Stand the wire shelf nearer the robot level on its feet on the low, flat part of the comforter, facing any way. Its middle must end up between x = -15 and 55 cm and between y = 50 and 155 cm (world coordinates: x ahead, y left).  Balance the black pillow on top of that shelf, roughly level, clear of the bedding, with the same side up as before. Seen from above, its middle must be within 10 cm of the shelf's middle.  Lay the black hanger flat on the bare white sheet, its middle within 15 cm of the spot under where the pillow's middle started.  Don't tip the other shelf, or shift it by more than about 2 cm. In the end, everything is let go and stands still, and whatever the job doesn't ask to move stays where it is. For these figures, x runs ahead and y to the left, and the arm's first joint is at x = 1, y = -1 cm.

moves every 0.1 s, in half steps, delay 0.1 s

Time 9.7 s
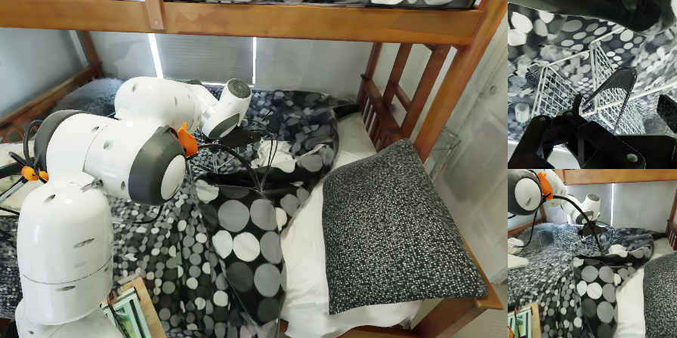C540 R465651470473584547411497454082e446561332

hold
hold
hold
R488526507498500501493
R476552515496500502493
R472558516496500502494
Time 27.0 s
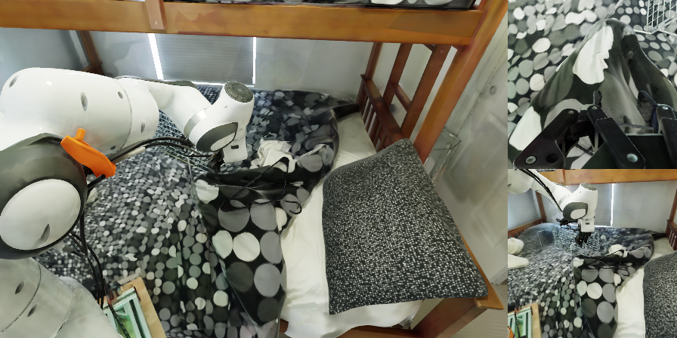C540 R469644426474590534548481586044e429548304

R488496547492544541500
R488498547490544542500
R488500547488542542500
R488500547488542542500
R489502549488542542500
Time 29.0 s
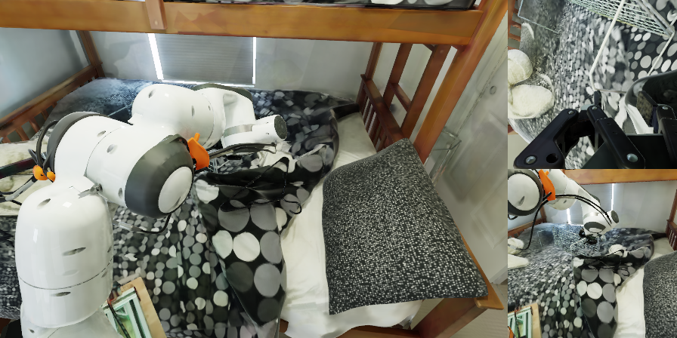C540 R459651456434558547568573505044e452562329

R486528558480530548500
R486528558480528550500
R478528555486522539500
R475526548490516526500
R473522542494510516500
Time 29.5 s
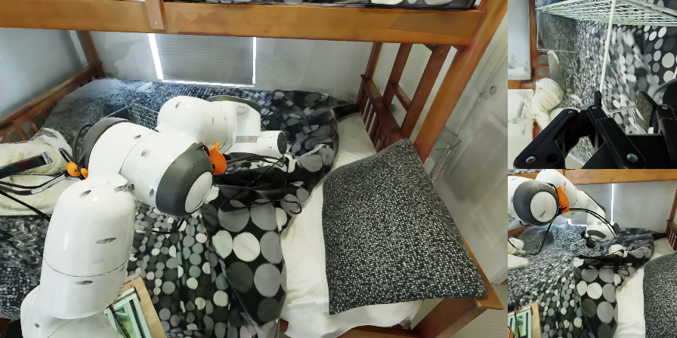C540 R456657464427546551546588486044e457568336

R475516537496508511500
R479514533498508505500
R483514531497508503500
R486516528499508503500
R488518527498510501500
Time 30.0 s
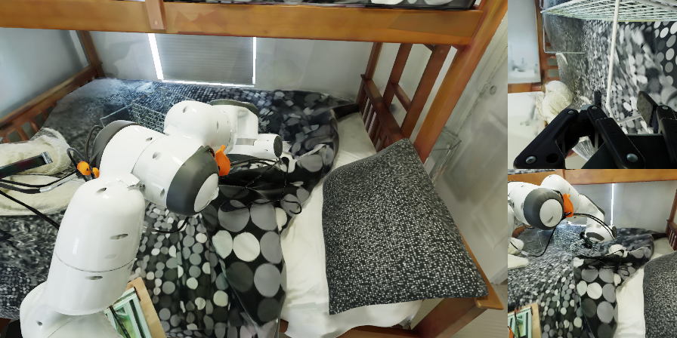C540 R451658468425542550540590484044e458572339

R490520528498510501500
R492522526498510501500
R495518524498510501500
R498516520497510499500
R502514519499508498500
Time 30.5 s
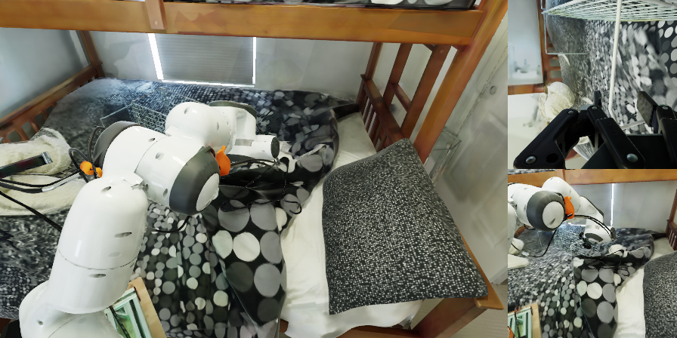C540 R449660470424541551538591484044e458573341

R503512516499508498500
R503512516499508498500
R502512514499508498500
R500510511499508498500
R501508506
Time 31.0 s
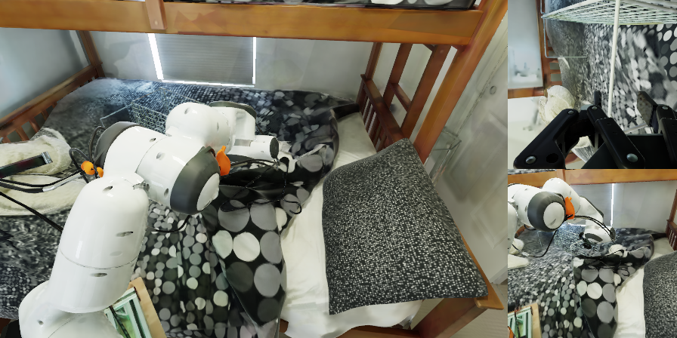C540 R449660471425541552538591483044e458573341

R501506502
R503502497
R502502495
R501502493
R499500494
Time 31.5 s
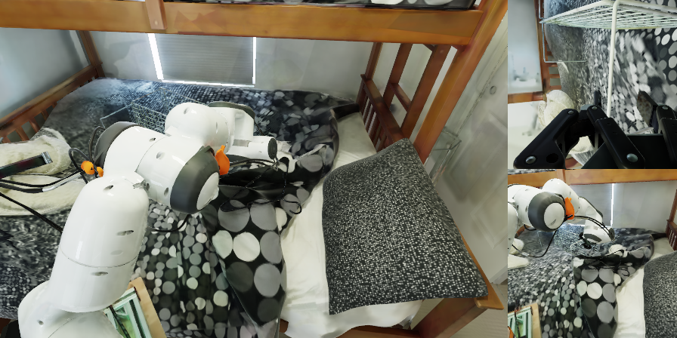C540 R449661473427541554538591482044e458574342

R498500495
R498500495
R498498495
R498498495
R498498495
R498496496
R498496496
R500496496
R500496496
hold
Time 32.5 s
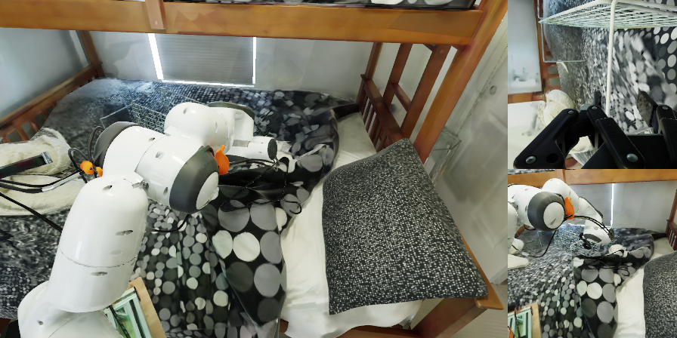C540 R449662472427542554538591482044e458573342

hold
hold
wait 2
R476512515
R456522528
R449526533
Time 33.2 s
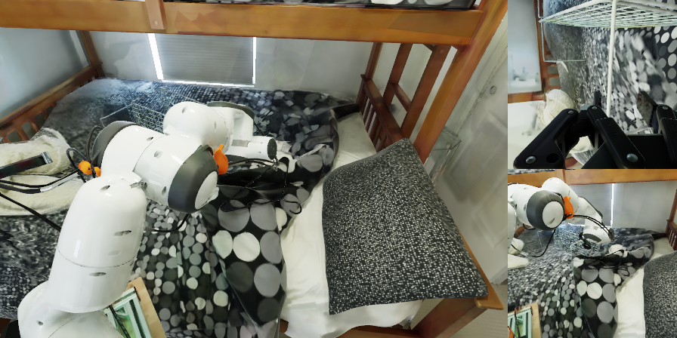C540 R448661472427542554538591482044e457573342

R450532539499500498492
R457534541500500500492
R465532539500500500493
R477526538
R485520540503502501495
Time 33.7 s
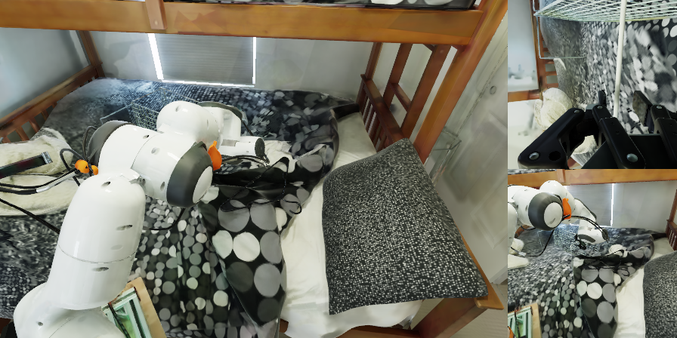C540 R438665475426543552539590481035e454574344

R487516541503502503495
R490514542
R490514542
R490516542
R490516542
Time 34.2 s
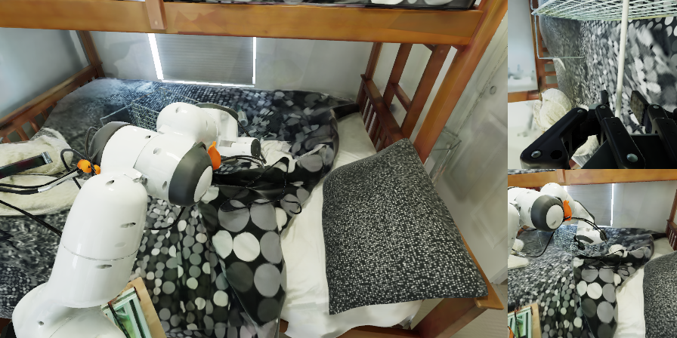C540 R435667477426543552539590481031e454576346

R491514539
R496510535503502501469
R499508533503502501469
R502506530503502501471
R504506529503502501482
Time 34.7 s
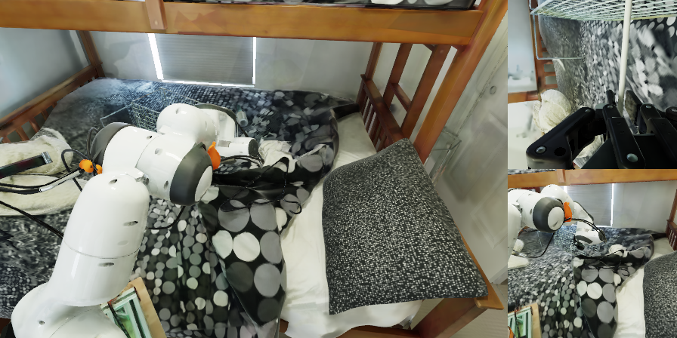C540 R433669478426543552539590481014e453577347

R503506527503502501491
R503506527503502501493
R503506527503502501493
R501508523503502501493
R501510517
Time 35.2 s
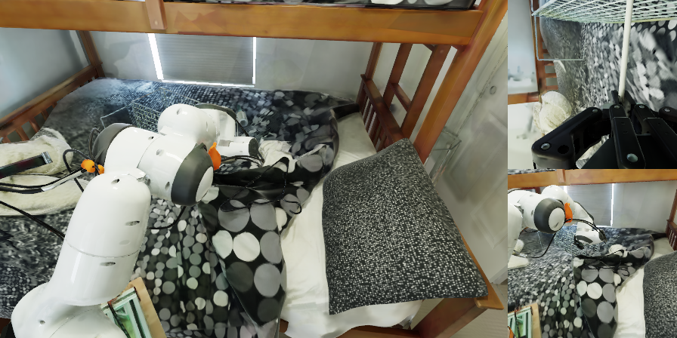C540 R434668480426542553539590482007e454578348

R500512509
R496514506
R495514504
R495514502
R495516502
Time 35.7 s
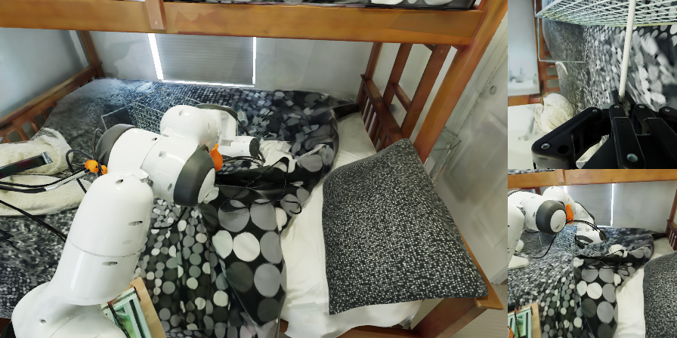C540 R434667482427541554538591483007e454578348

R495516502
R494516501
R494516501
R494516501
R494516501
R494516501
R493516490
R494518476
R482506464501502497493
R472494451507506495493
R462470449507508490493
R453446447505508487493
R448412440502508490493
R443384435502506495493
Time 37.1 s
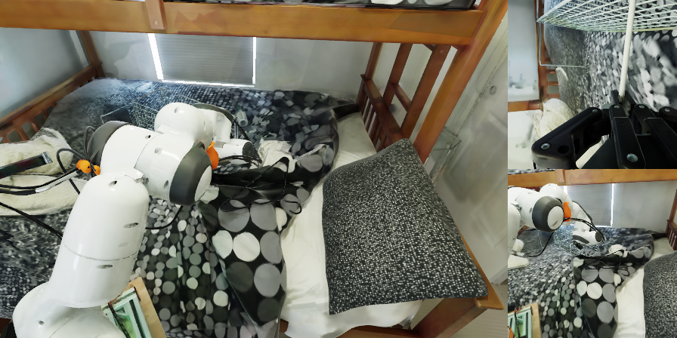C540 R431666480430541559539590483008e452574345

R445364434500506500493
R448354431500506504493
R454350439497504508493
R463350446498502510493
R479350452497500512493
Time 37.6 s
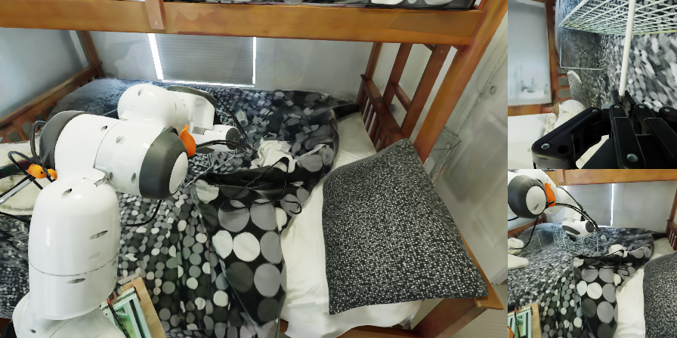C540 R423646477433540562538591483008e445563336

R489350459499500513493
R523366448501502513493
R554382439503504512493
R579404431503506512493
R590420426505508511493
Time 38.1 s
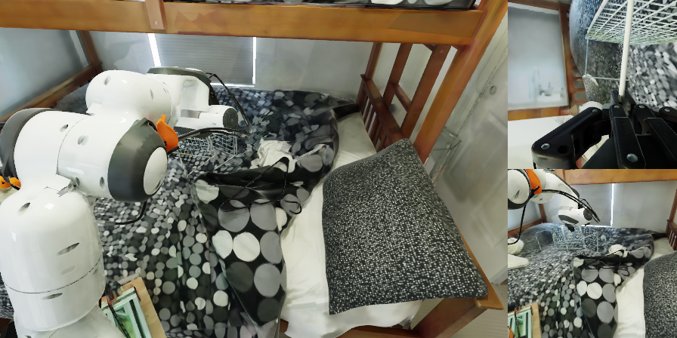C540 R425626476433536565533593483008e441557328

R576436430504506509493
R571436428504506509493
R566434427506506508493
R558434429506504508493
R520442411504494514493
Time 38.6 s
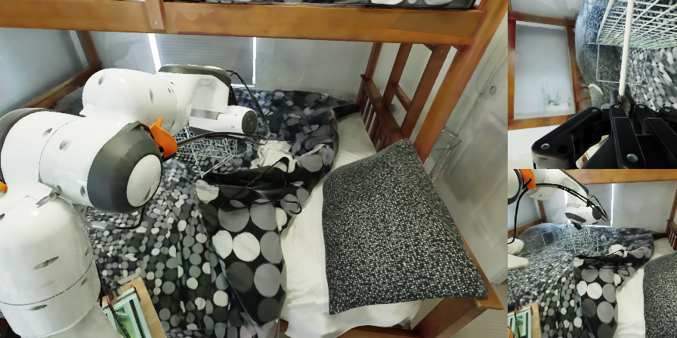C540 R441621470436532570528594482008e441554322

R488446394501484517493
R463456390500480520493
R436466388496476521493
R421474390494476522493
R413480390494474520493
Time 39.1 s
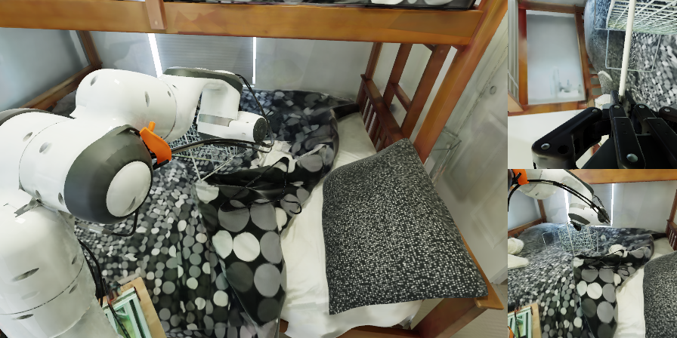C540 R440618460429527565522596484008e440553318

R429480407495480518493
R427486408497484514493
R422492407499486513493
R413496401500488515493
R425494413502490510493
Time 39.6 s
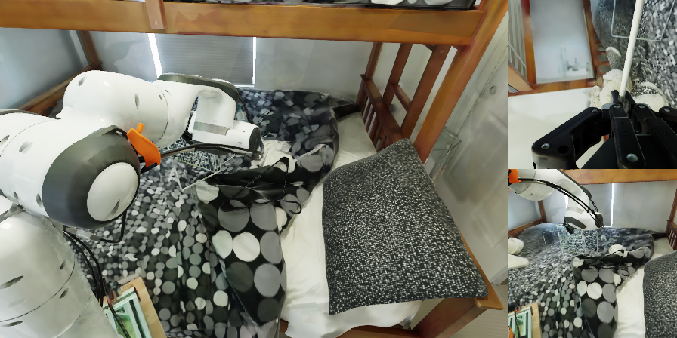C540 R429620450421522557515597482008e437551315

R422498412504492509493
R418506407504494509493
R413514401507494510493
R431510412506494508493
R448522407505494507493
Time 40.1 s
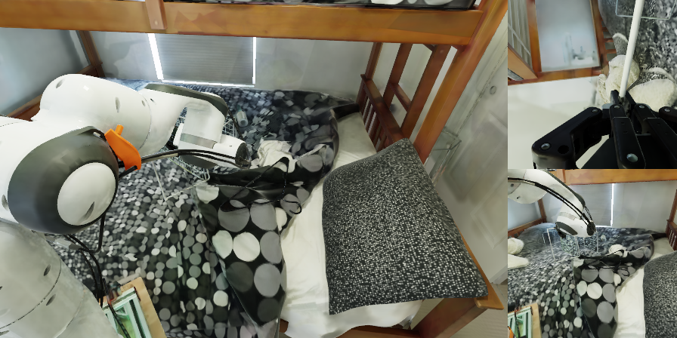C540 R417624441418517554510598484008e433549311

R464530407509494505493
R469538400511492506493
R478522414509492505493
R487526416510494507493
R497530418511494506493
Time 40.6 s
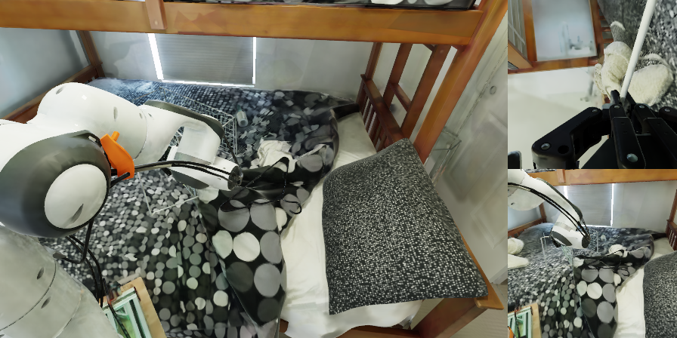C540 R411634430416516552509598485008e431549310

R503540411511494506493
R506528423510494507493
R507540431508496508493
R507552442509498505493
R508554448509500505493
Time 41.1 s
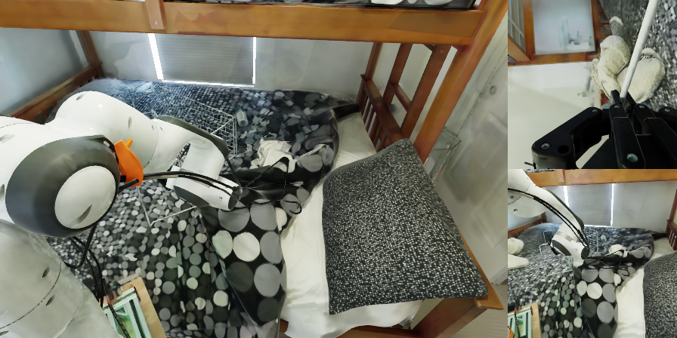C540 R411644423416513552508599489008e434549311

R497542484509504505493
R485526522506508504493
R477516552503512503493
R470516572502514499493
R477518556501510497493
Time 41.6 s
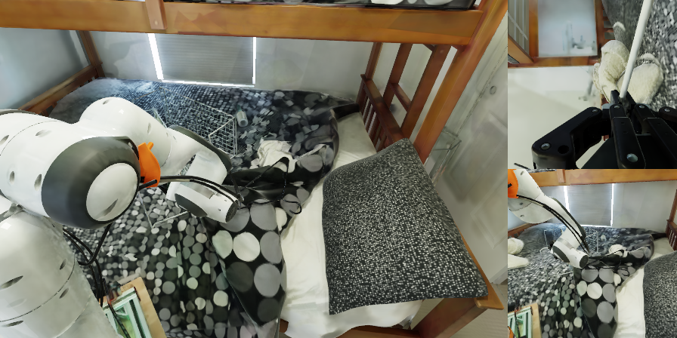C540 R410649424417509556505600493007e438551316

R478518555501510497493
R488520553501510497493
R494522555501512497493
R499522542498510496493
R502526539498510495493
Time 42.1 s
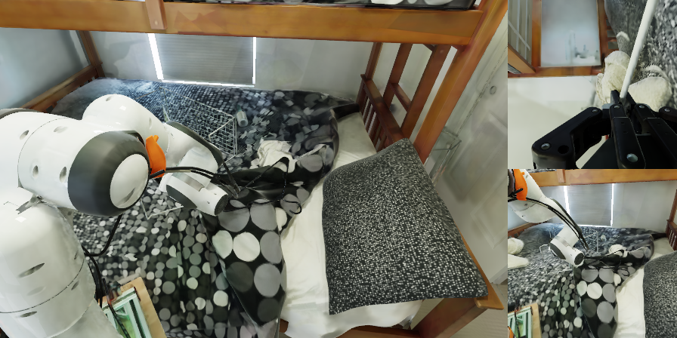C540 R404649434419507559504600494007e438553320

R505528533498510495493
R507528532498510495493
R508530529498510495493
R509532526498510495493
R509532526497510493493
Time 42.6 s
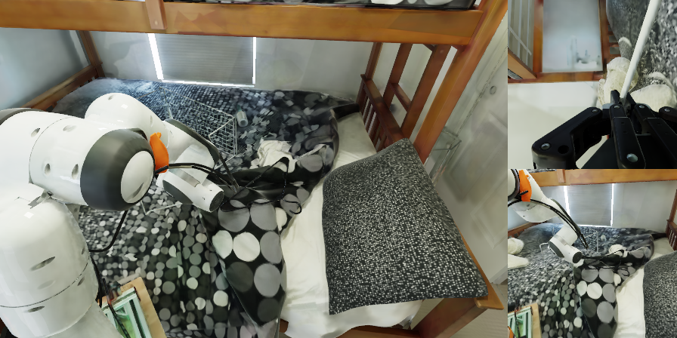C540 R402649439421506561503600494007e439554322

R509532526497510493493
R511532526497510493493
R515530520497508493493
R517530514497508493493
R520530511497508493493
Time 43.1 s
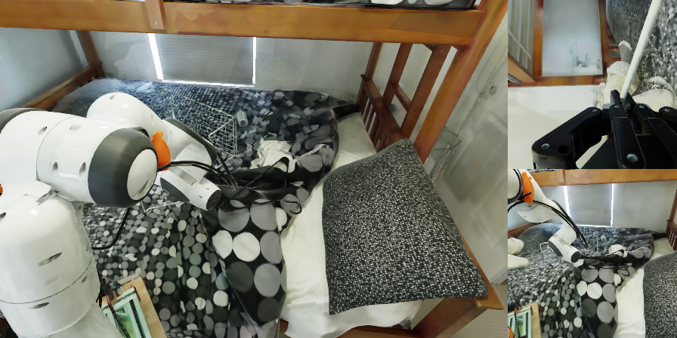C540 R401649442422506562503600494007e439555324

R519530509497508493493
R519528509497508493493
R521528508497508493493
R521528508497508493493
R521528508497508493493
R498540495504504483493
R475554478511500471493
R473554477511500471493
R459548472516502467493
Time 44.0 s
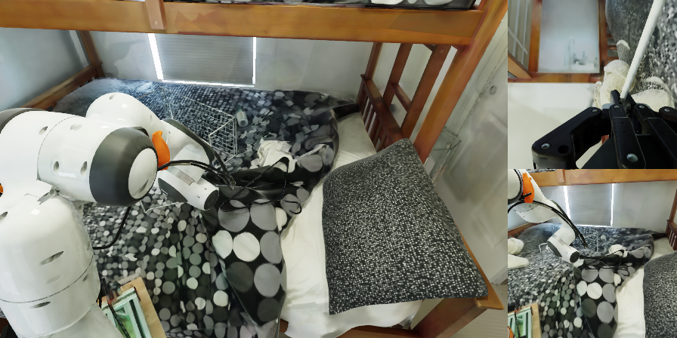C540 R397651441421508561508600498007e438555324

R454536470522504464493
R444528466526504460493
R429518457529500457493
R417522445529498450493
R414528439530496448493
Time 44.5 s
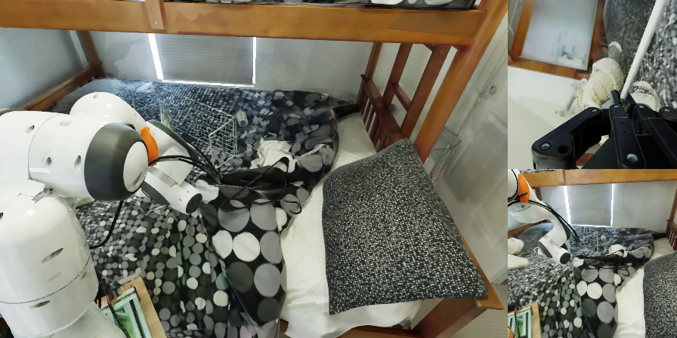C540 R385655439423512562525596513008e434554324

R416532437527494447493
R422536436528492449493
R428540435529490450493
R431544436530488454493
R435550437531488456493
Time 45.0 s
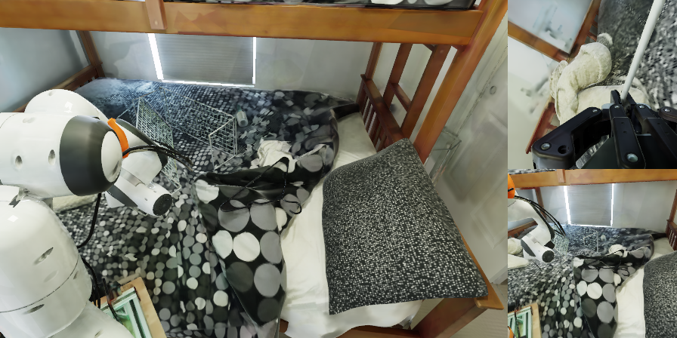C540 R367659433424521562548582531007e426552321

R438556438531486456493
R439560440531484456493
R440564443529484457493
R450564450527482458493
R455560456523480457493
